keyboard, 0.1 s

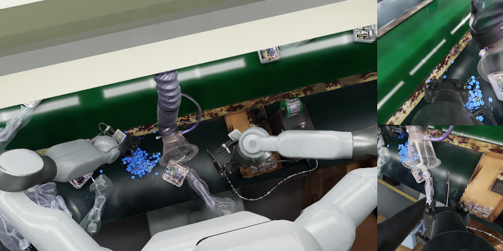R 150 1110 77, -17 96 -22, 77 27 58, 59. L -221 1223 228, 25 91 34, 81 0 -59, 17. Camera 1235, 0 97 23, 100 0 0

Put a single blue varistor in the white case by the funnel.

R> d2 r1 w3 L> a1 w1 x17
